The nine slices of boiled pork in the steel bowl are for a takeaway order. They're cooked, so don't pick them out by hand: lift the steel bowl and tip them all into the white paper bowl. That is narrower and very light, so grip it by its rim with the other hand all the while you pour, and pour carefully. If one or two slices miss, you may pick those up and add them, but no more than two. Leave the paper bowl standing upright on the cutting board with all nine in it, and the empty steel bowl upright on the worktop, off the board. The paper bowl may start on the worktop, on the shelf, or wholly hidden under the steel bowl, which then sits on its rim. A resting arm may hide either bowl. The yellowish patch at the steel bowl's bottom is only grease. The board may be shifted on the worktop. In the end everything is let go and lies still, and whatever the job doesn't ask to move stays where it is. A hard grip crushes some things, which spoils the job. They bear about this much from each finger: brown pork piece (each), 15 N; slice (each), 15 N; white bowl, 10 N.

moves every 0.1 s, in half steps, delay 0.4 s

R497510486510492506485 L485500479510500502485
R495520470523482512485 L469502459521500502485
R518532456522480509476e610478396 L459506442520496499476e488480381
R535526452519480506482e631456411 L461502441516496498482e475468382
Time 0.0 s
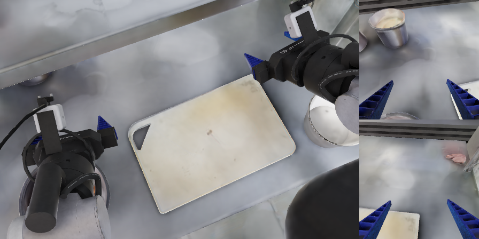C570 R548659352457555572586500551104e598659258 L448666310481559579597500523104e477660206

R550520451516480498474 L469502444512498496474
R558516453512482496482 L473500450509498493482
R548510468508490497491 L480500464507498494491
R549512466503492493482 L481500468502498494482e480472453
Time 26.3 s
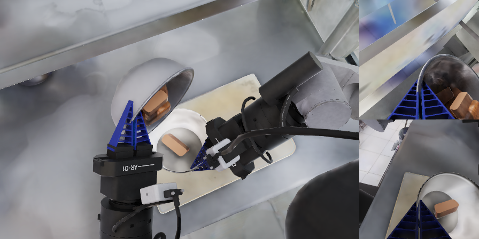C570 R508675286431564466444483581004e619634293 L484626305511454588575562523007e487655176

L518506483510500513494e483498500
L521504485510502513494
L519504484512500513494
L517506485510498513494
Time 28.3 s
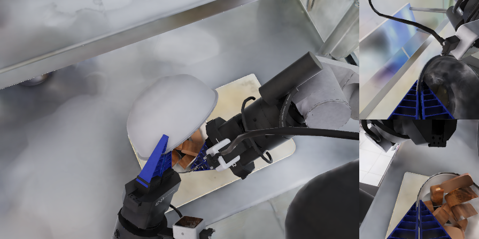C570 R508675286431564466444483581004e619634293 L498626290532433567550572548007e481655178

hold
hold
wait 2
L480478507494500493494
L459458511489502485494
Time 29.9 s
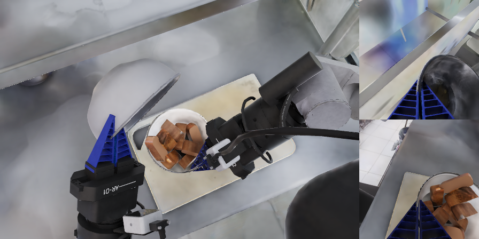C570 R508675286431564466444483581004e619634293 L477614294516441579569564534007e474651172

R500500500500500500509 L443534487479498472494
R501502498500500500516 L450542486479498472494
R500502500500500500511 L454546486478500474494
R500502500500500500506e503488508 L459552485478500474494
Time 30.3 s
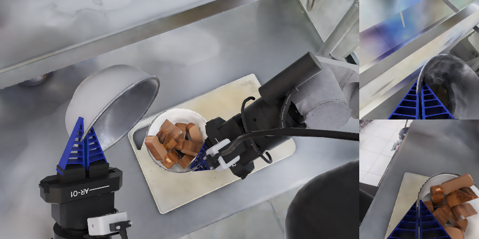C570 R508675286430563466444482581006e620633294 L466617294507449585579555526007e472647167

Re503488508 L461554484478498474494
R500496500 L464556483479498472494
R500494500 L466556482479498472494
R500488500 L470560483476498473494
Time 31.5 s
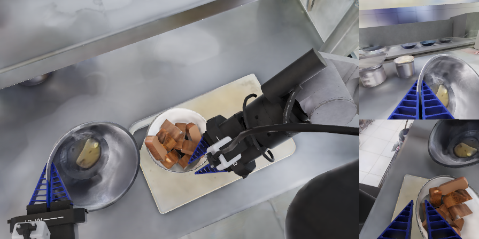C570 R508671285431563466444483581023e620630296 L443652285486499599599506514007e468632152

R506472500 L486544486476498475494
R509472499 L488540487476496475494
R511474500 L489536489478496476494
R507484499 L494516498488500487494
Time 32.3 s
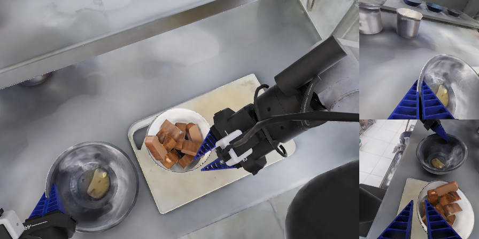C570 R511661285431563466444482581023e622625298 L438672279489538592594474522007e459625152

R510494497 L494514500494500493494
R510496497 L494514500494500493494
R508496497 L494512498495500496494
R505496498 L494514498495500496494
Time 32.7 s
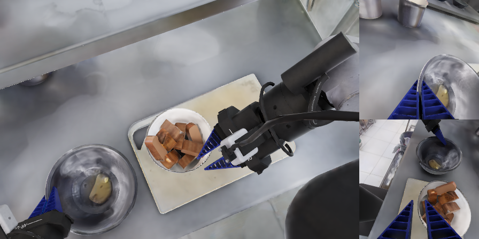C570 R512659285430563466444482581023e624624298 L437676278492548588591467526007e454622154

R505494498 L494514498493498495494
R507494499 L496514498493498495494
R504496500 L496508498
R501500498 L497506497
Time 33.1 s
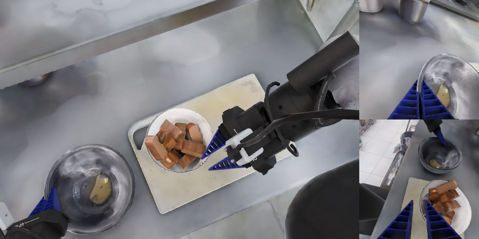C570 R514658285431564466444482581023e626623297 L436678278494551586589464527007e451621156

L499506497
L499504497
L499504497
L499504497
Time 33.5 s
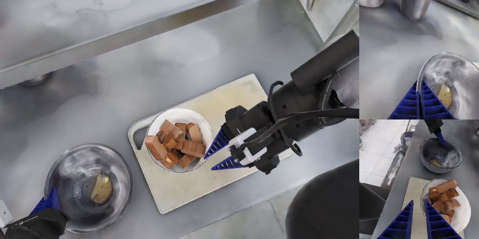C570 R515658285431564466444482581023e627622297 L436680278495553585588463529007e449621157

L499504497
L499504497
hold
hold
hold
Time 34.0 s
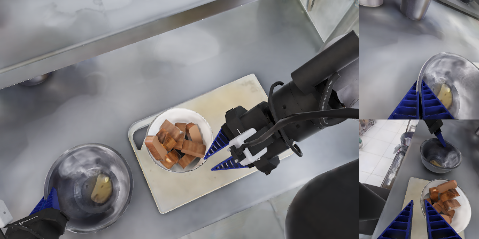C570 R515658284430563466444482581023e627622297 L436680278495553585588463529007e449621157

L501502498500500500525
L501502498500500500525
L500498500500500500517
L499496502
L499496502
L499496502
hold
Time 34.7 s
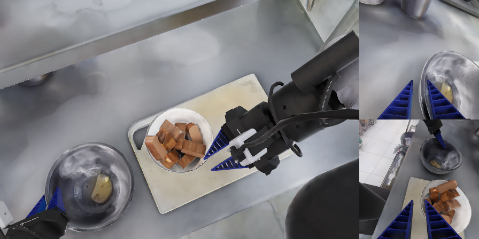C570 R515658284430563466444482581023e627622297 L436681277495554584588463529029e449621157

L502470501
L502444501
L492438488
L484442476
L479446472
L478446474
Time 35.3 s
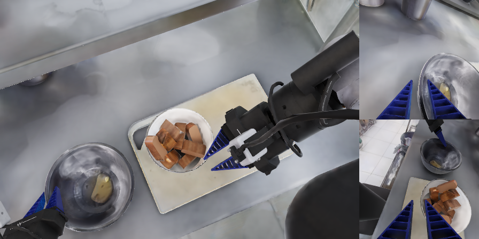C570 R515658284430563466444482581023e627622297 L436678277495554584588463530030e449620156

L487470484
L496494494
hold
hold
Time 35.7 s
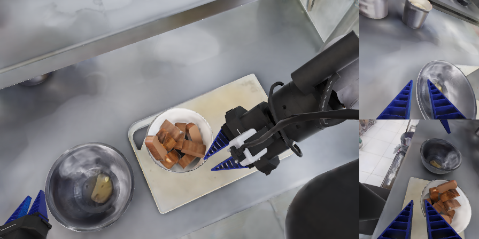C570 R515658284430563466444482581023e627622297 L433666273495554584588462529030e447608153

hold
R527496513500506500500
R555492525500514500500
R558494528500516500500
R557494525500516500500
R562494528500518500500
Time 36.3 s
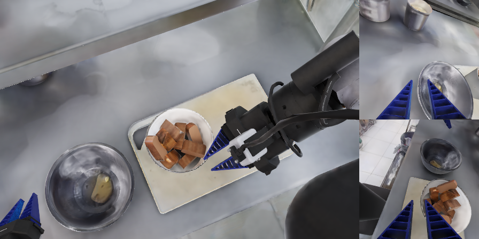C570 R516657285430563467445482581023e628621296 L431662271495554584588463529030e446601152

R558496526500516500500
R558496526501516498500e546474445
R564494528501518498500e544480436
R558494526498516499500
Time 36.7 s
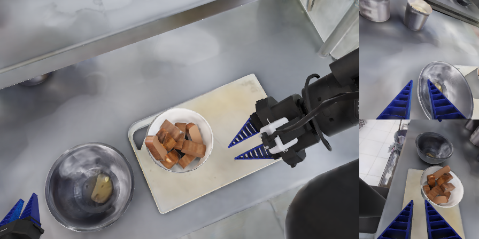C570 R528656290427563475454482587023e641614288 L431662271495554584588463529030e446601152

R560496527498516499500
R563496530500518500500
R558498528501518498500e514530434
R534498518498510499500e501542460
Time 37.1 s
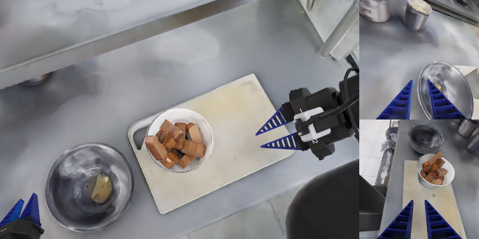C570 R540654296424563483464482592023e651608277 L431662271495554584588463529030e446601151

R525496517499508502500
R530496517500510500500
R531498515498510499500
R525498512500508500500e493534475
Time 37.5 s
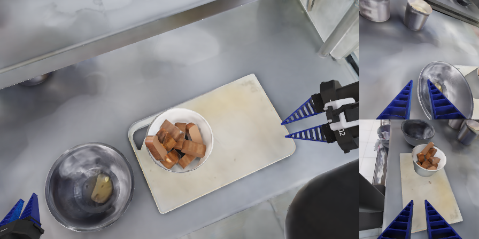C570 R551653300423563491474482595023e656609265 L431662271495554584588463529030e446602151

R521500511500506500500e489542478
R513496510
R513498510500504500500
R513498510500506500500
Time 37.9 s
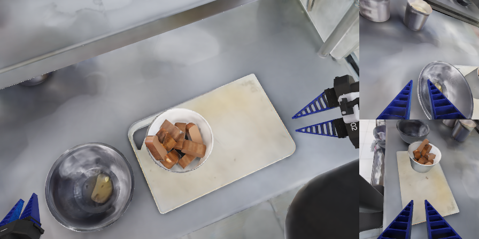C570 R556653303423563495479482596023e656611260 L431662271495554584588463529030e446602151

R514500508e489530489
R515500506498504499500e485536489
R508496507
R504500506
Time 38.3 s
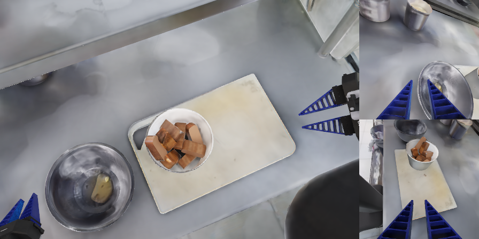C570 R559652304422563497481481596023e655617257 L431662271495554584588463529030e446602151

R503500503
R503500503
R503500503
R503500503
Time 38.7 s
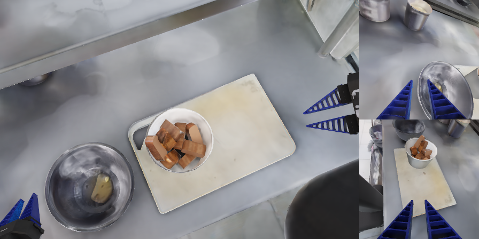C570 R561652305423563498483482597023e653620256 L431662271495554584588463529030e446602151

hold
hold
hold
hold
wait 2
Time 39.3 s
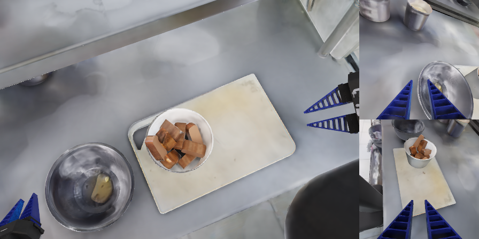C570 R561652305423563498483482597023e653621255 L431662271495554584588463529030e446602151

hold
hold
hold
hold
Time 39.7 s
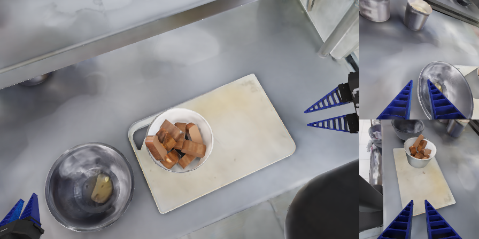C570 R561652305423563498483482597023e653621255 L431662271495554584588463529030e446602151

hold
hold
hold
hold
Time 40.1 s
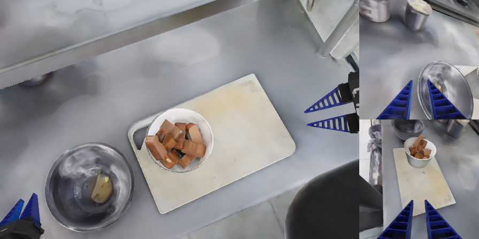C570 R561652305423563498483482597023e653621255 L431662271495554584588463529030e446602151

done
